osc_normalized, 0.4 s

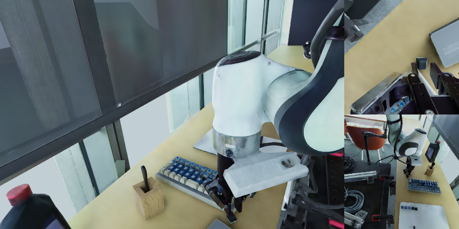R 468 209 44, 0 0 -100, 62 79 0, 25. Camera 352 557 450, 56 -72 -41, -81 -57 -9

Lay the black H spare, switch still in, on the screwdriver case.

[0.000, -0.001, -0.050, 0.001, 0.005, -0.012, 0.43]
